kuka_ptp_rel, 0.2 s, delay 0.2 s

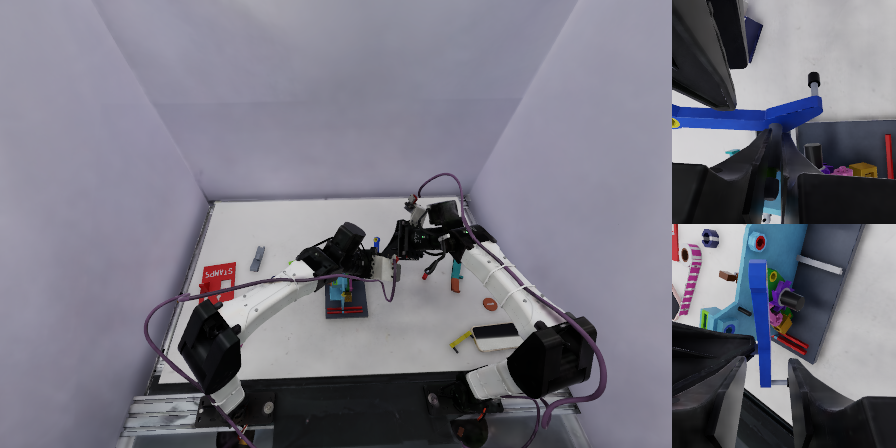R joints 13 89 78 -41 -32 21, 340 -125 225, 40 64 -65, 21 -76 -62, 32. L joints -47 102 85 -24 21 53, 318 -77 201, 23 -75 -62, -87 12 -47, 10. Camera -55 41 878, 62 -2 -79, -4 -100 0

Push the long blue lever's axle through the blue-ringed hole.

R: PTP_REL {A1 -0.03, A2 0.05, A3 0.01, A4 -0.08, A5 0.03, A6 0.04}
R: GRIP(32.3)
L: PTP_REL {A1 0.00, A2 0.00, A3 0.00, A4 0.13, A5 0.00, A6 -0.03}
L: GRIP(0.0)
